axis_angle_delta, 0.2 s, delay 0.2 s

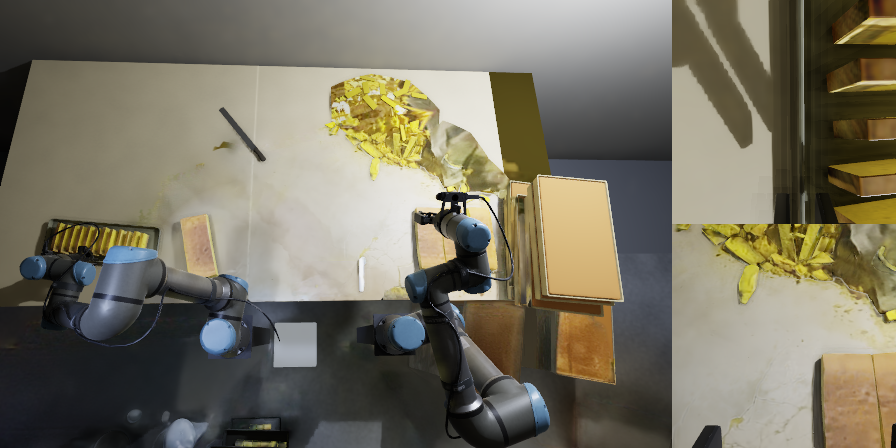R 367 -383 430, 49 0 -87, 0 -100 0, 88. L 292 865 38, 26 -2 -97, 96 -9 26, 17. Camera -4 1 1566, 28 -6 -96, -2 -100 6

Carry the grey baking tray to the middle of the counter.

left position: 0.2 0.0 -0.5; rotation: -0.65 0.04 -0.76 0.1; gripper: 1.6
